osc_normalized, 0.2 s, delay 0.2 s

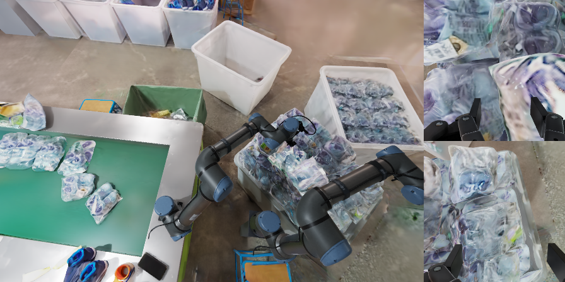R 202 -873 490, 15 -21 -97, -82 -58 0, 88. L 502 -393 302, 24 -22 -95, -72 -69 -2, 55. Camera -172 -1 1428, 47 7 -88, 14 -99 0

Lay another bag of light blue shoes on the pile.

[0.000, 0.000, 0.000, 0.000, 0.000, 0.000, -1.00, 0.379, 0.551, -0.037, 0.063, 0.020, 0.021, -0.27]
